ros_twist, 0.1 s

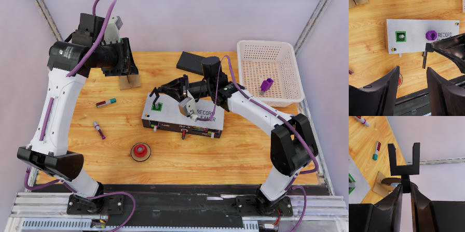R 342 56 261, -8 97 -23, 29 24 93, 12. L 340 162 371, 61 -39 -69, -19 -92 35, 40. Camera -171 17 974, 50 1 -87, 1 -100 0

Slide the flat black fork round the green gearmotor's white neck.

right_twist: {linear: {x: 0.000, y: 0.000, z: 0.000}, angular: {x: 0.00, y: 0.02, z: -0.03}}
right_gripper: {position: 0.000}
left_twist: {linear: {x: -0.034, y: -0.075, z: -0.158}, angular: {x: 0.10, y: 0.57, z: -0.30}}
left_gripper: {position: 0.040}
